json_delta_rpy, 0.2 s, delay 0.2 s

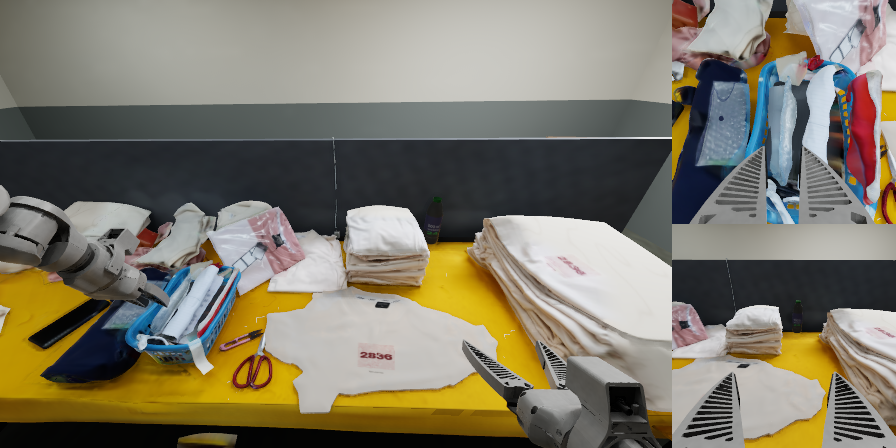R 352 -267 215, 94 -2 -34, -2 -100 0, 119. L 532 482 152, 44 0 -90, 0 -100 0, 44. Base. Camera 45 26 651, 87 0 -50, 0 -100 -1

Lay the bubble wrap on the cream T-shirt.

{"left": {"position": {"x": 6.9, "y": 4.0, "z": -21.8}, "rotation": {"roll": 0.2, "pitch": 0.3, "yaw": -0.5}}}
